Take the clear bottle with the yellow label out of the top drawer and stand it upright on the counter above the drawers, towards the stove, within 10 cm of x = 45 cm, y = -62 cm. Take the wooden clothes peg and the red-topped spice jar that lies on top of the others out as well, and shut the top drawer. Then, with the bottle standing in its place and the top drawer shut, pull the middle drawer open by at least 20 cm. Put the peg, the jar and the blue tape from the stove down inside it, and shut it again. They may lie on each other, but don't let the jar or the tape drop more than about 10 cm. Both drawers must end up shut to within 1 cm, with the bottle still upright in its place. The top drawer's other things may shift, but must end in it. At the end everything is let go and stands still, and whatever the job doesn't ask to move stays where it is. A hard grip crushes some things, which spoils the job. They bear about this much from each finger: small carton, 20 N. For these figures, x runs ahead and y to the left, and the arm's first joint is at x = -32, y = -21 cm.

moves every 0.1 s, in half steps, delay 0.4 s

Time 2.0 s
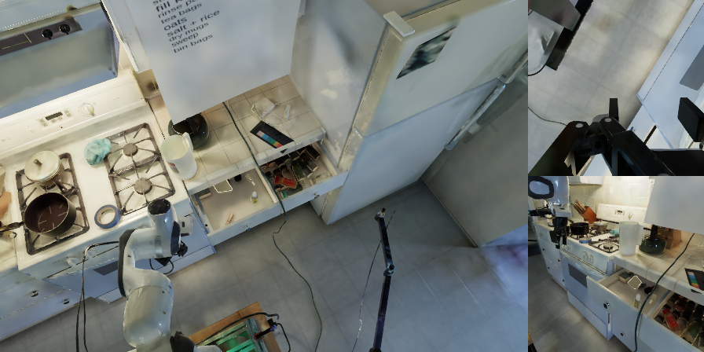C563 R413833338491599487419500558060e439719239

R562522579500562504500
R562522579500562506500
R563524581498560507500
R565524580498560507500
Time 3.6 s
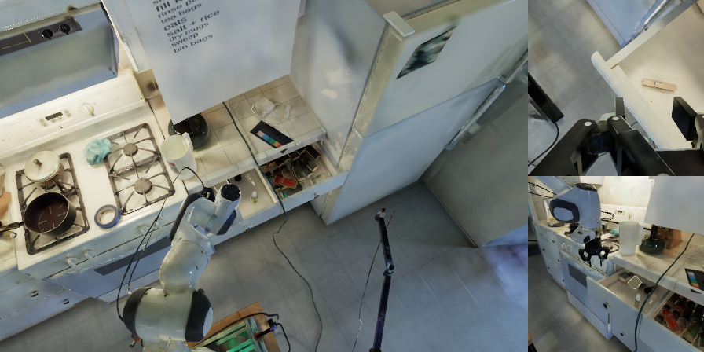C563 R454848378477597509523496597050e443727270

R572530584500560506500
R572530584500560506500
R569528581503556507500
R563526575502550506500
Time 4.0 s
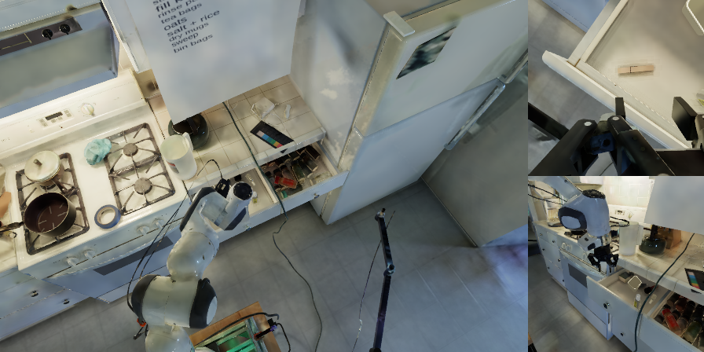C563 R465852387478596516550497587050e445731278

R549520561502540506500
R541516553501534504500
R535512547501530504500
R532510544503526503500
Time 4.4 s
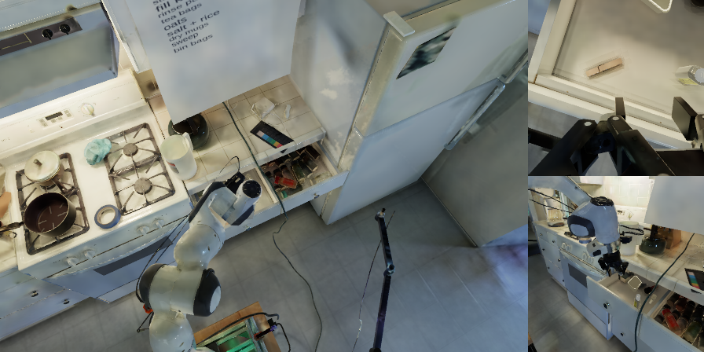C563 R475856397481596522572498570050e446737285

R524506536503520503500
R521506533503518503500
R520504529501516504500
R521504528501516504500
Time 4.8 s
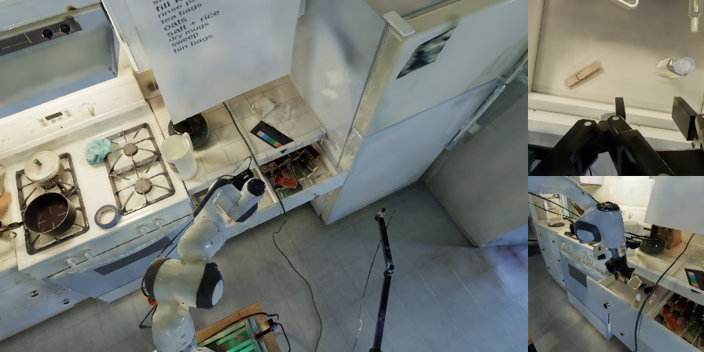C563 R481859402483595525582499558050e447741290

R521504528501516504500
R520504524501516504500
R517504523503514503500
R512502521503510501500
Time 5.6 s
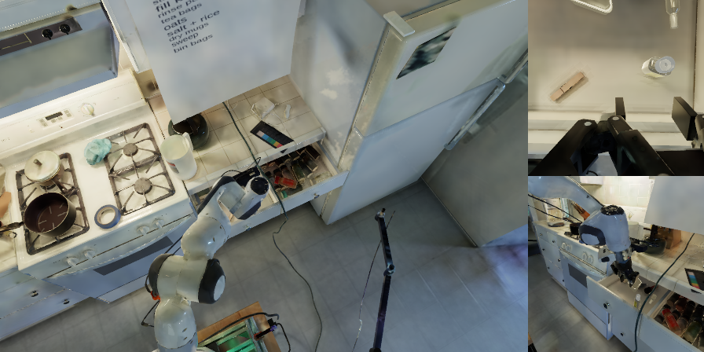C563 R485860407485595527588500547050e448744294

R504498511
R504500509
R503500507
hold
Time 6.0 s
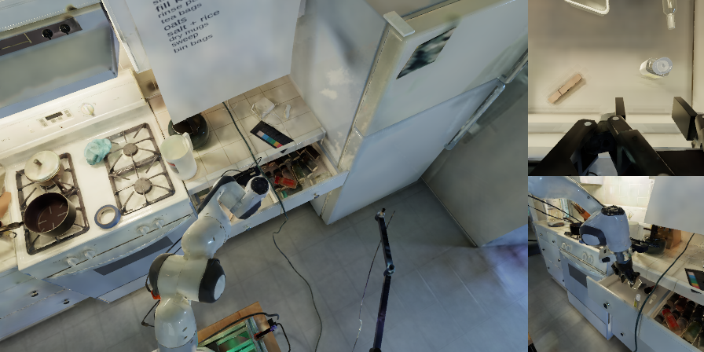C563 R486861407485595528589500546050e448745294

hold
hold
R497498497
R497498497
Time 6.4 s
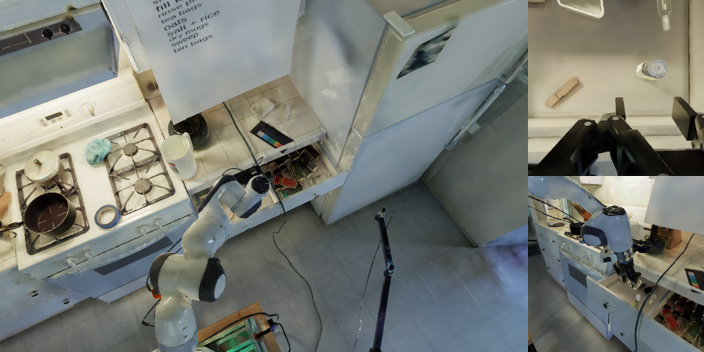C563 R487860409486595529590500544050e448745295

R497498497
R497498497
hold
hold
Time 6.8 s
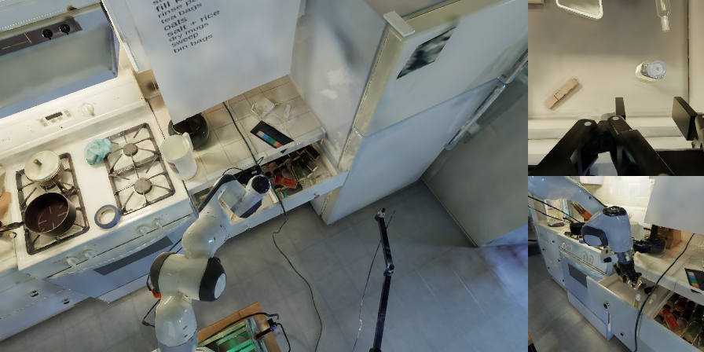C563 R487861409486595529590500544050e448746295

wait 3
R501514513507510502500
R504532526512518504500
R509554546517530504500
R511576558519536504500
R513590563518536502500
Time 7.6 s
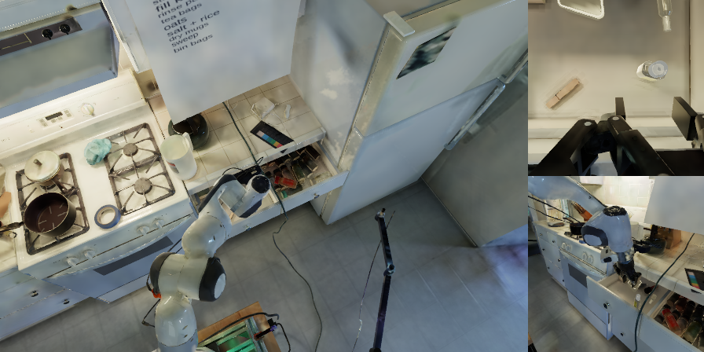C563 R486861409485595529590501544050e448746296

R517594568518534502500
R522586558513524501500
R522576547511514500500
R522562536508508499500
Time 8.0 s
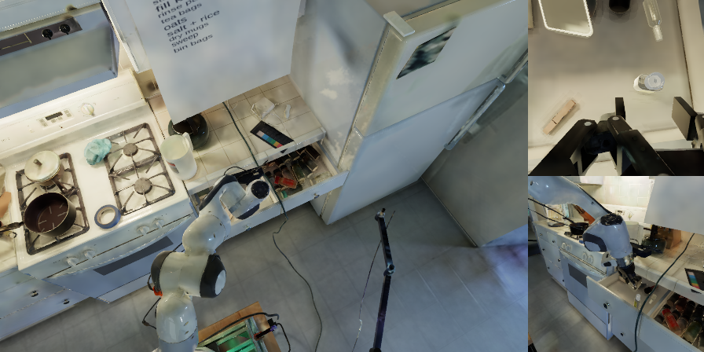C563 R486866414486592537595502531050e448750298

R520550531506504498500
R516536526506502498500
R512526521506502498500
R511516517506502498500
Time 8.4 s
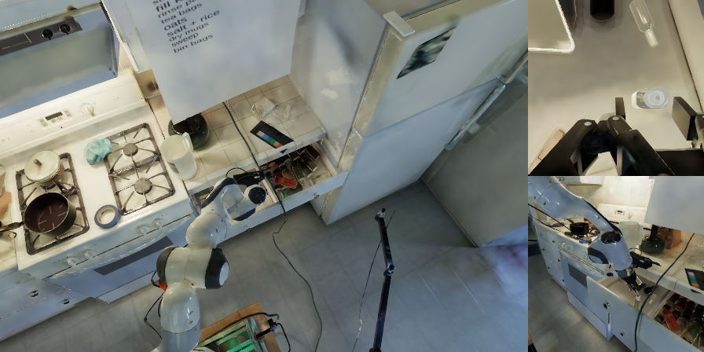C563 R487878420489590542598502521050e448758305

R510510515506500498500
R511506513506500498500
R511506511506500498500
R510506509
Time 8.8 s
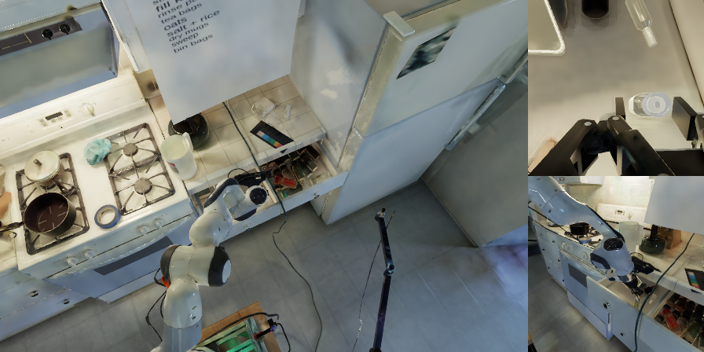C563 R488883421490590542598502520050e449763307

R510508509
R509508507504500499460
R508506505504500499460
R503502503502500499460
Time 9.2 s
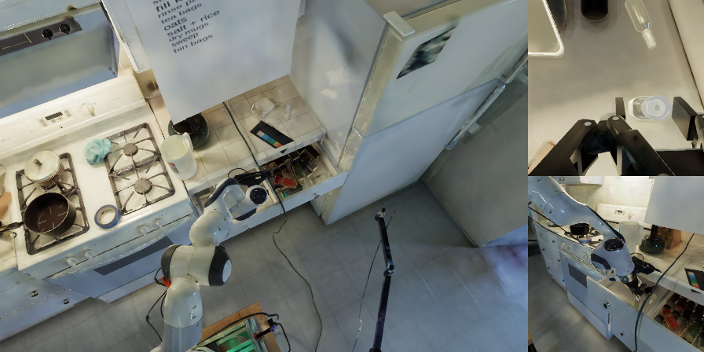C563 R488883422490590543598502520050e450764307

R501500502502500499462
R498498501500500500471
R498498501500500500477
R497498499500500500477
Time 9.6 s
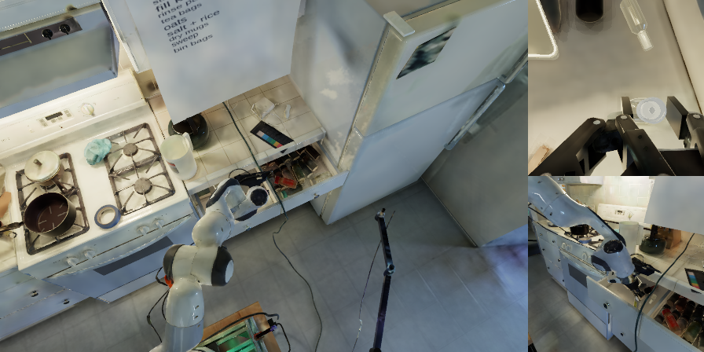C563 R489885423490589545598501519034e451765308

R499498498500500500477
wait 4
R500476496
R499454492
R498426488
R495402481
R483372472
R471350464493498503490
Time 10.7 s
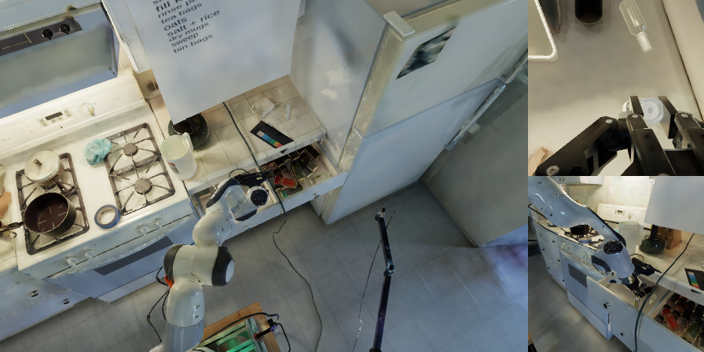C563 R489884423490589545598501519023e451764307

R460336462491496504490
R453330462491496504490
R450334465491496504490
R447342469490496502490
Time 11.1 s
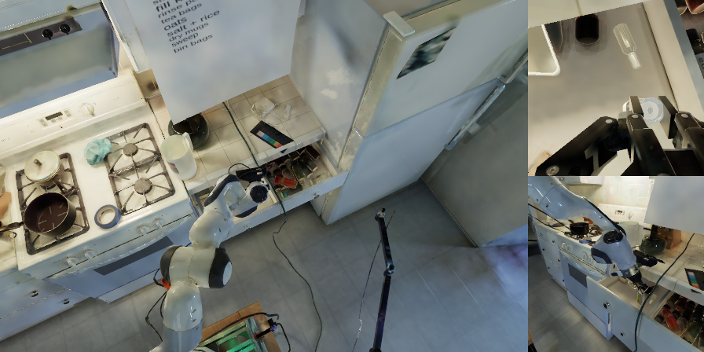C563 R490871426492587548598498520023e450759304

R448372477488496502490
R448398486488498502490
R448428503490498502490
R448448522490498502490
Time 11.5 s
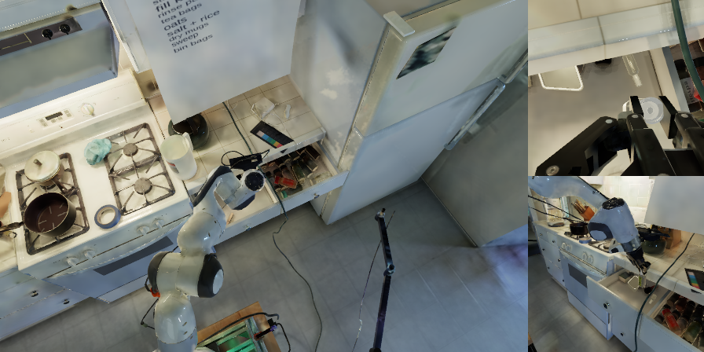C563 R484845427490587549597498523023e445747297

R445470540491498499490
R445484553491500499490
R445498564490500497490
R446510572490500497490
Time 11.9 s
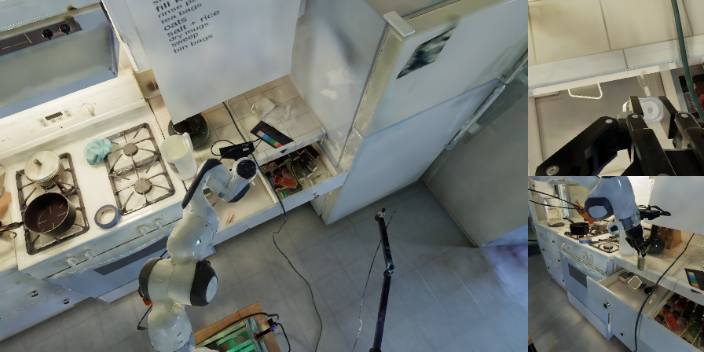C563 R475829429487587548596500527023e442741291

R447518576492500497490
R449520579492502497490
R450522581492502497490
R448520582492500495490
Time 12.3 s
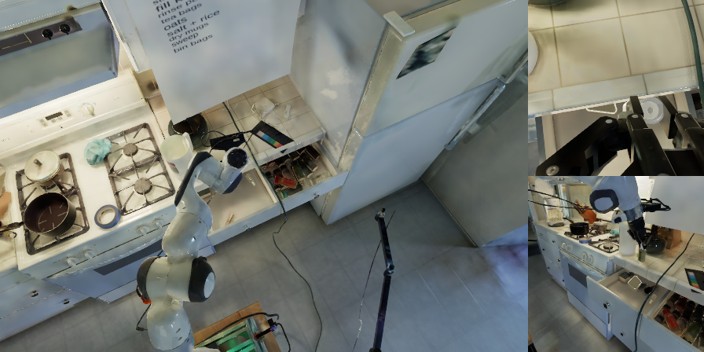C563 R465824436485587547596501529023e440744294

R450520581493500494490
R468516561494502496490
R475526552494502496490
R482532543494504496490
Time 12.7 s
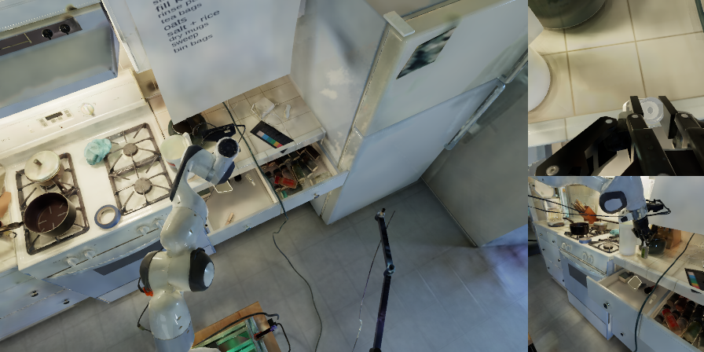C563 R456825447484587546595502531023e438753301

R487532539494504496490
R492536531494504496490
R500534523494504496490
R504532516494504496490
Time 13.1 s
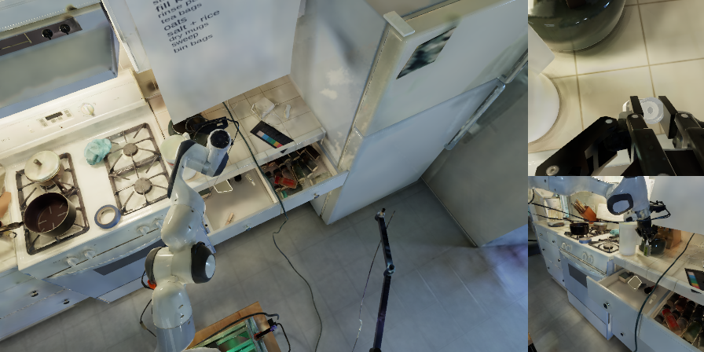C563 R448827456483587546594501533023e438763308

R506526511495504498490
R506522504495504498490
R507520502493504498490
R506520500493504498490
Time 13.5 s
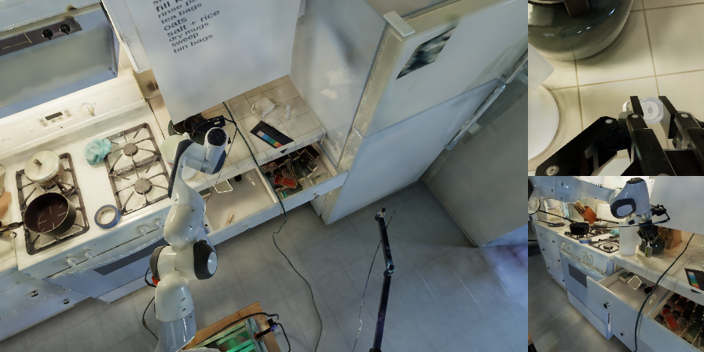C563 R445832460483588545594501533023e438771311

R506522500493504498490
R507518497495504498490
R507514497495506498490
R507508497495506498490
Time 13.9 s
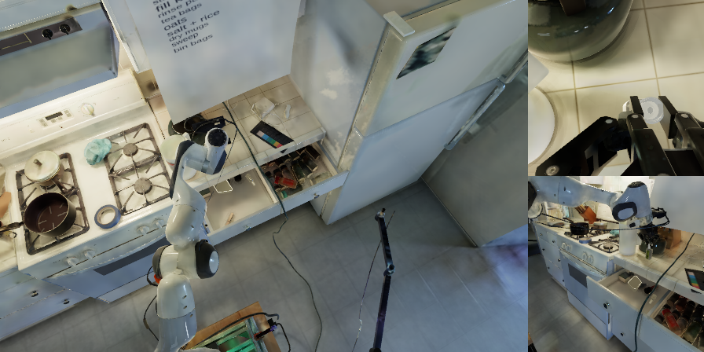C563 R445835462483588545594501533023e438775313

R507506497495506498490
R507504497495504498490
R507506497495504498490
R505506496495504498490
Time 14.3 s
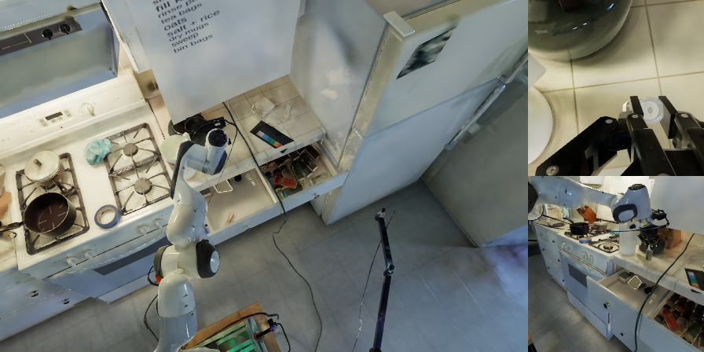C563 R445837462483588545594501533023e439777313

R503504497
hold
hold
hold
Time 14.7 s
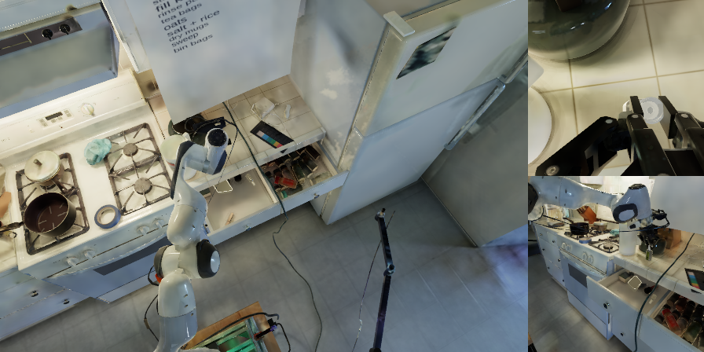C563 R446837462484588544595501532023e439777313

hold
hold
hold
R500500500500500500528
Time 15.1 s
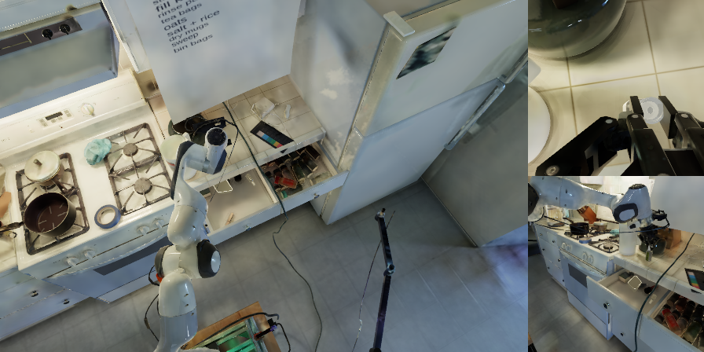C563 R446837462485589543595500531023e439778314

R500500500500500500528
R500500500500500500528
R500502500500500500520
R500502500500500500511
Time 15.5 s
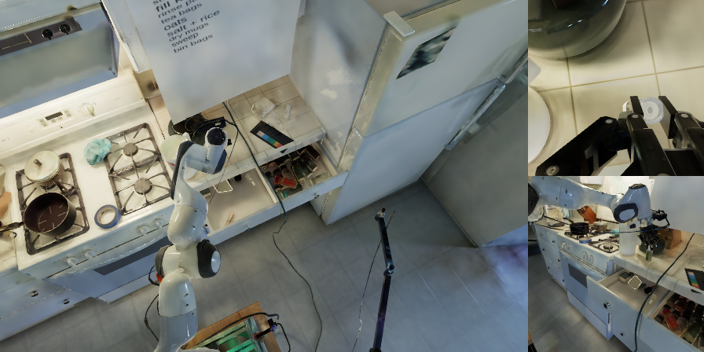C563 R446837462485589543595500531023e439778314

R499502498
R499502498
R499502498
R499502498
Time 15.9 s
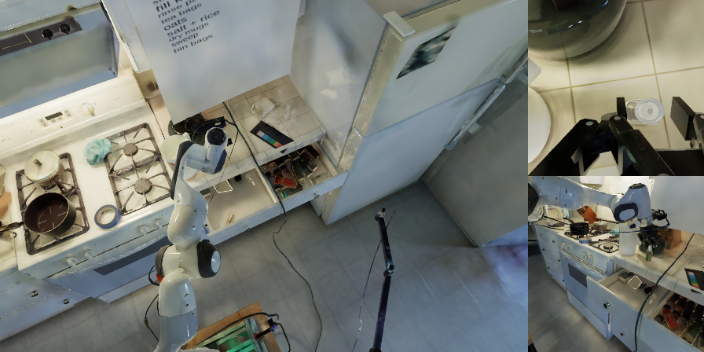C563 R446837462485589543595500531049e439778314

R499502498
R502502499
R502502499
hold
R503480492
R507460485
R524442474500494496506
R544428464502490493506
R569446461501482487505
R588468460500478483500
R598492461499474479500
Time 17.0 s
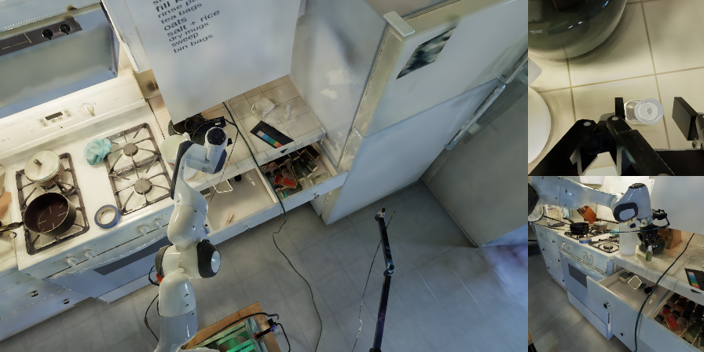C563 R446836462486589544595500531051e440777313

R600508464498472477500
R597512468500470477500
R592510472502470478500
R591506474502470478500
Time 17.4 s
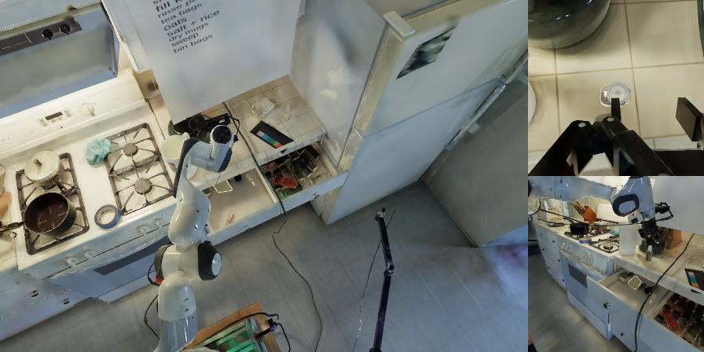C563 R456829459488589544592494538057e442771311

R591504476504470477500
R590502479504470477500
R590502479505470479500
R590504479505470479500
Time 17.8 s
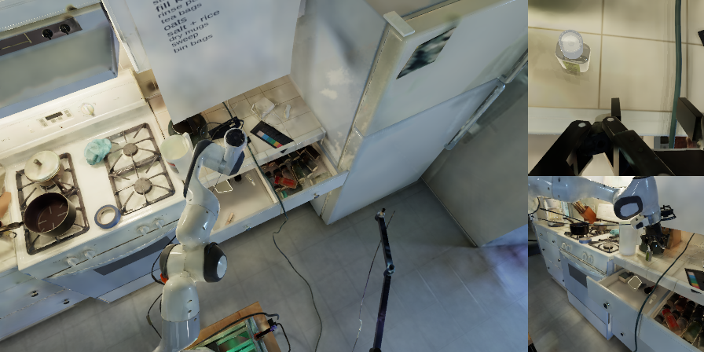C563 R471832455492590543585484550057e446770311

R591504480504470477500
R592506482504470477500
R592506482504470477500
R591510487504470477500
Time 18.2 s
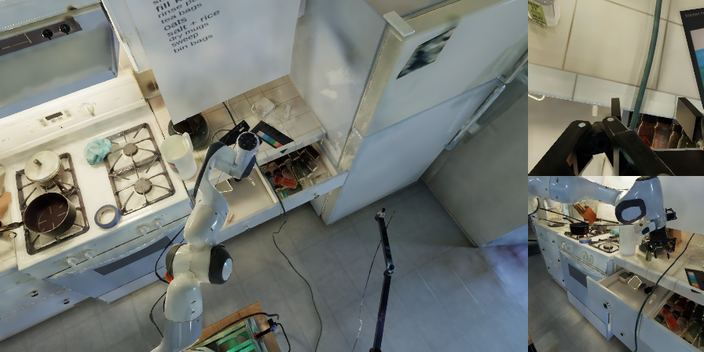C563 R486834453496590543576474560057e451770310

R592518489506470476500
R591528491506472476500
R591534491506472476500
R581550493505474479500
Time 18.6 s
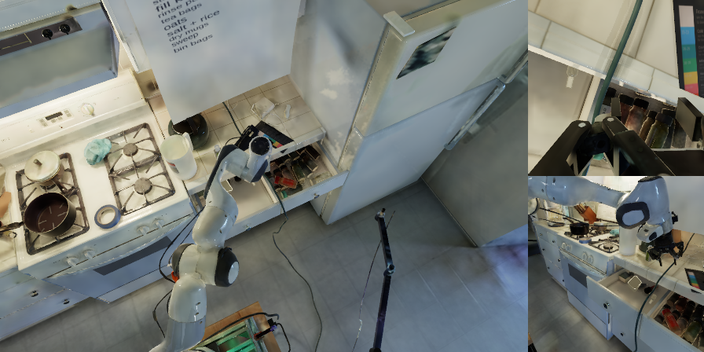C563 R500835450500590543563467570057e456770309

R574560493504476481500
R567568496504478481500
R553576499505482485500
R541584501506486487500
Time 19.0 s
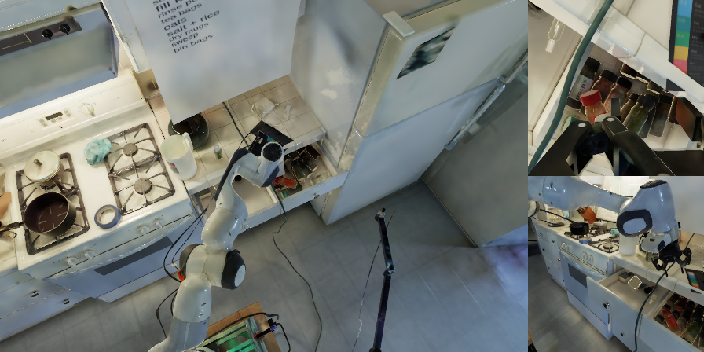C563 R513839447503589545550460576057e461772309

R531586503505488490500
R521588505503492492500
R515580505504494494500
R512560508505496496500
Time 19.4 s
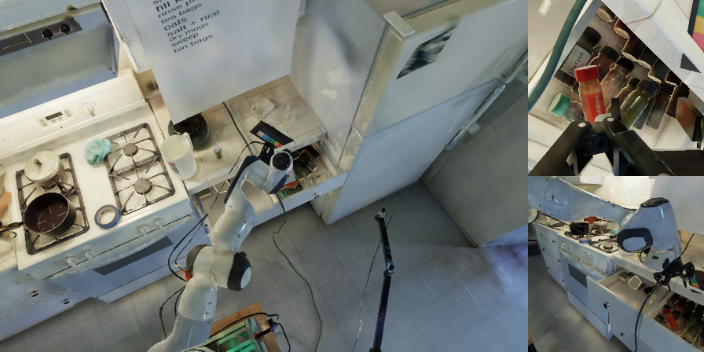C563 R523850444505589546540456580057e465777309

R509548512506496498500
R509536512506496498500
R509528514506496498500
R509524514507496497500
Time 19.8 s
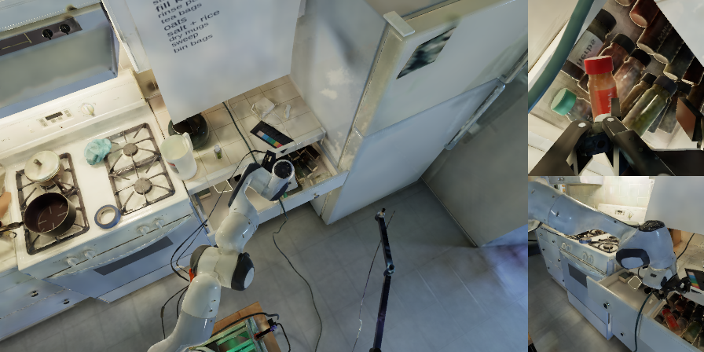C563 R525864443506589545537456582057e467783310

R509520514507498497500
R509518512506498498500
R507514512506498498500
R507512512506496498500
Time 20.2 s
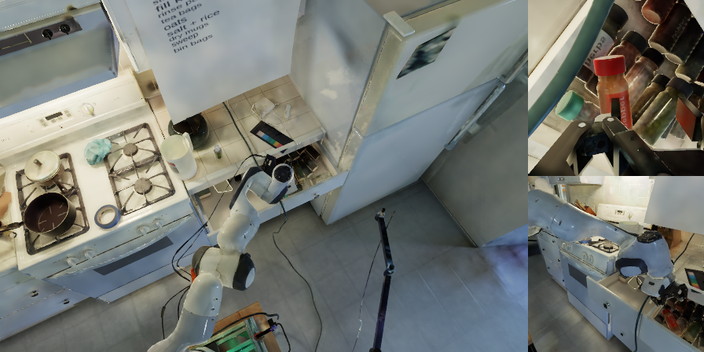C563 R525871442506589545536456582057e468787311

R507512512506498500500
R507512512506498500500
R509508512506498500500
R509502514506498498500
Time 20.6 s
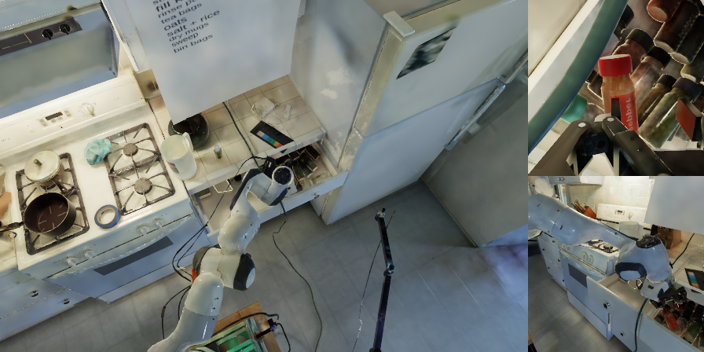C563 R526874442507589545536456582057e468789311

R508498514506496498500
R508496514506496498500
R507496512506496498500
R506498511506498498500
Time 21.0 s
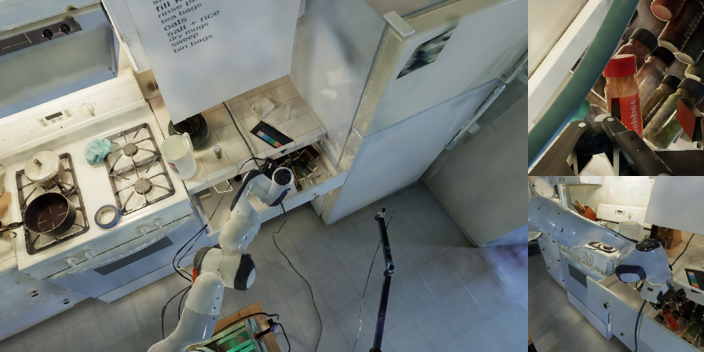C563 R526877442506589545537456582057e468790311

R505498509
R503500507
R501500504
hold
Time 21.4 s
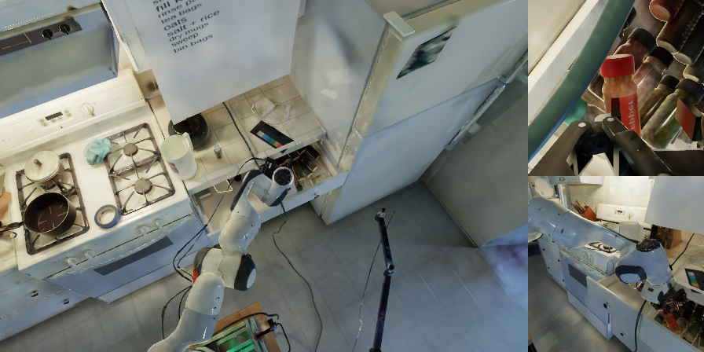C563 R526876443507589546536455582057e468791311

hold
hold
hold
R497520493
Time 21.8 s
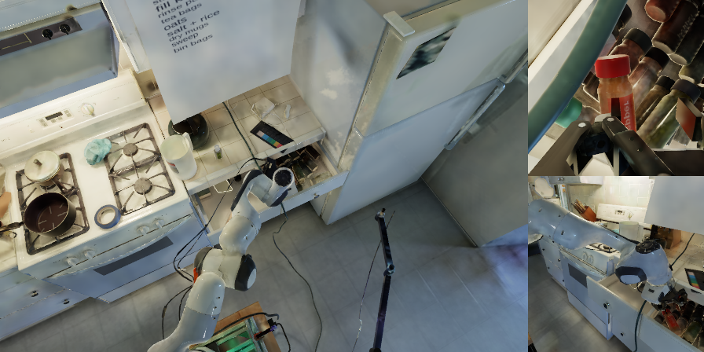C563 R526876444507588548535453581057e468792311

R495542487
R494558485
R492568486
R493564494
R494556502
R495540510
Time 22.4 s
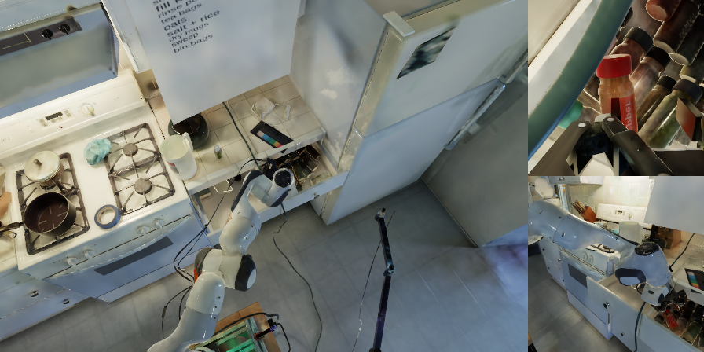C563 R527879444507587548535453581057e468794311

R499528515
R501516513
R501508508
R501502504
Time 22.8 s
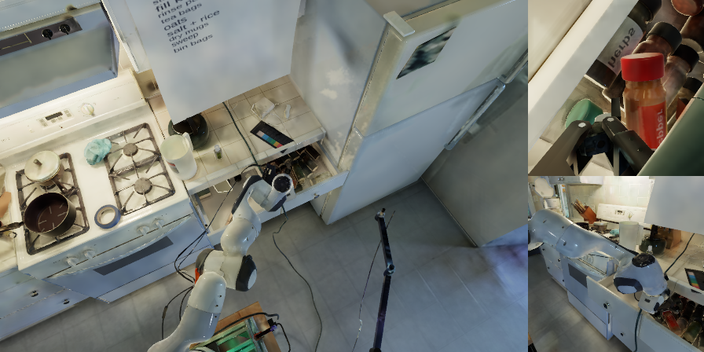C563 R526888442507588547535454581057e469799311

hold
R497500499497504503500
R497502497495504504500
R497502497495502504460
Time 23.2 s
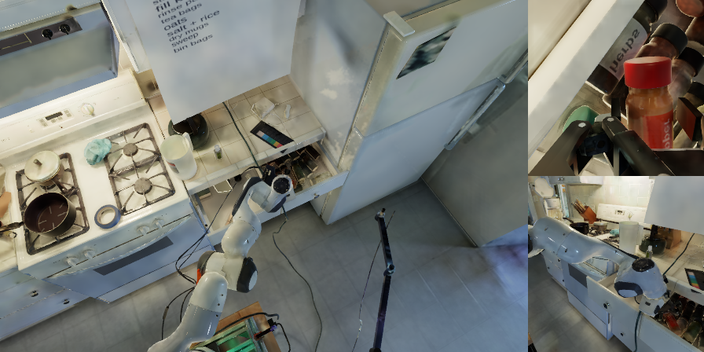C563 R526891444508587548534452581057e469804311

R501502497496502501460
R503502497497500499460
R503502497499500498460
R501502497499500498460
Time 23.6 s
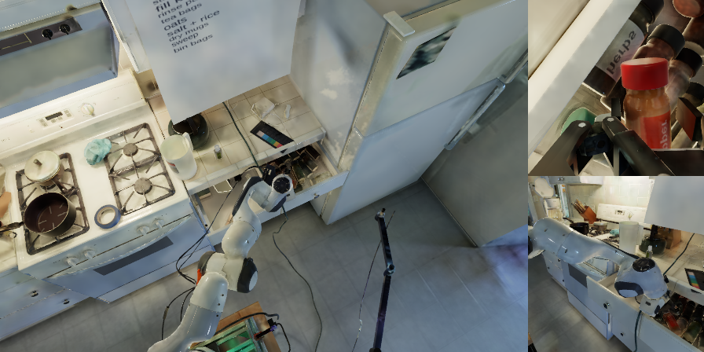C563 R526891444507587548535453581055e469805311

R501502497500500500460
R501502497500500500460
hold
hold
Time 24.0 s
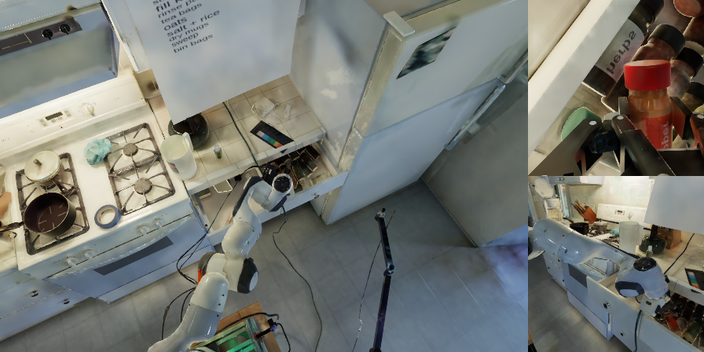C563 R526891444507588547536453581043e469806311

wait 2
R496482491
R494462485
R495432487
R495404491
R492362501
R489336506
R482322503
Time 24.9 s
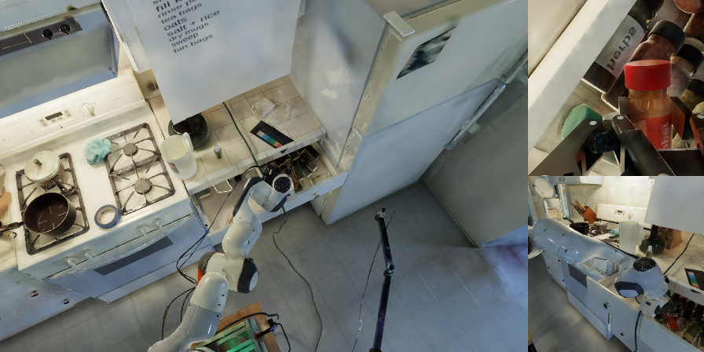C563 R527890443508588547536453581043e469804311

R480316497494498502490
R466326494492500501490
R454338492492502501490
R436372494492504501490
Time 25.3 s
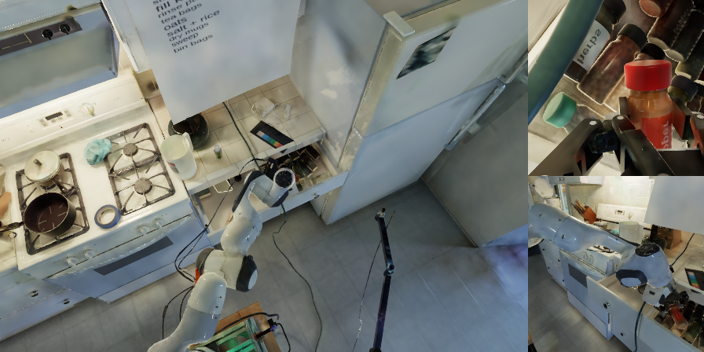C563 R528874445508587549536451580043e469794311

R422402498493504503490
R410438500493504503490
R404460500493506503490
R402472501492506501490
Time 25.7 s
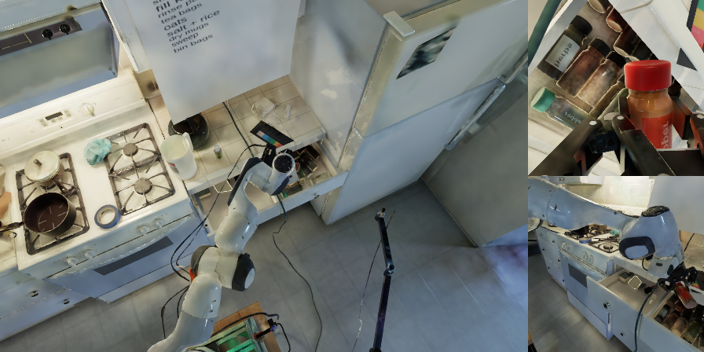C563 R525849448507587549535452580043e467782310

R402480501492506501490
R402484501492506501490
R404486500493506503490
R404486500493506503490
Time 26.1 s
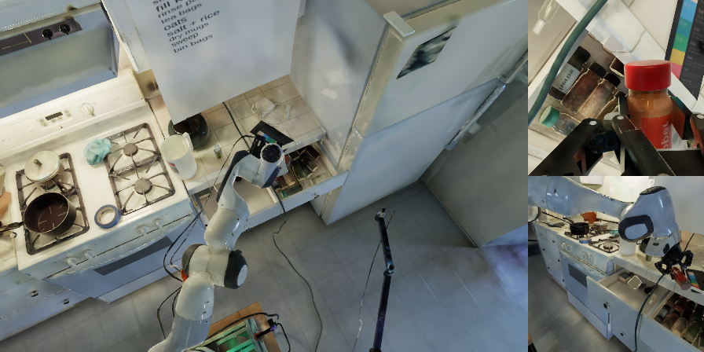C563 R512841450507588547537454581043e461775310

R404484500493506503490
R405484502493506503490
R405484504492506501490
R404486506494506500490
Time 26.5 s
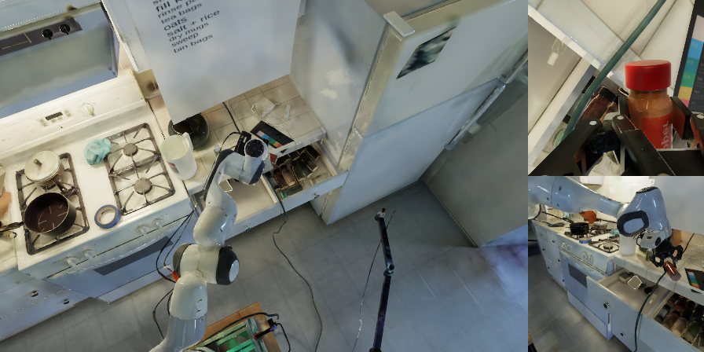C563 R497841453507589544539457581043e454774311

R405486510494506500490
R415498513496504501490
R429508516
R456510514499504498490
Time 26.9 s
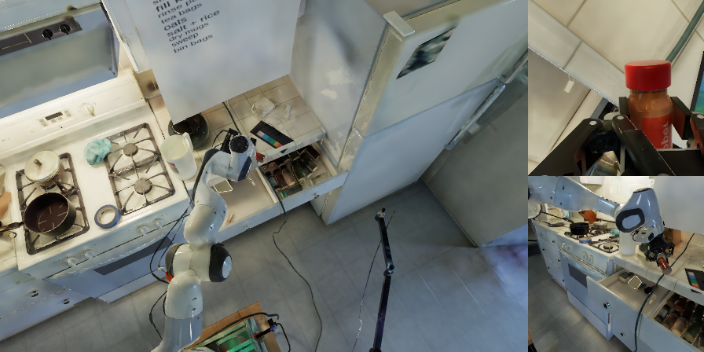C563 R483843455507591541541460582043e448774312

R475520514
R486522514
R490512514
R493510515
